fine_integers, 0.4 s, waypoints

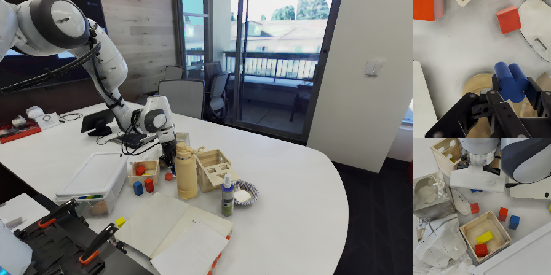R 623 -8 104, 4 -14 -99, 100 -6 5, 38. Camera 16 -546 658, 77 46 -45, 50 -86 -2
62301,-842,10357,21931,20674,-963,3849

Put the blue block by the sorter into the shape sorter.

62639,-1478,25314,21666,20976,-1848,3
